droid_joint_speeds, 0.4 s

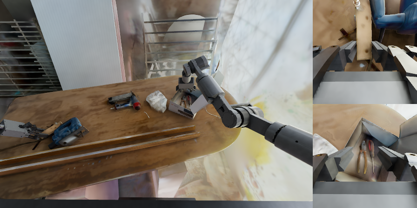R joints 161 -98 -72 -31 -32 71 25, 856 -205 151, 53 -18 -83, -14 -98 13, 57. L joints -2 18 -115 62 -13 41 107, 575 736 25, 35 -37 -86, -73 -69 0, 34. Torso joints 38. Base. Camera 105 -1 789, 70 1 -72, 1 -100 0

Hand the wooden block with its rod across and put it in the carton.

[0.00, 0.00, 0.00, 0.00, 0.00, 0.00, 0.00, 0.21, -1.01, -0.16, 0.88, 0.20, 0.27, 0.08, -0.12, 1.00, 0.000, 0.000, 0.000, -0.005]
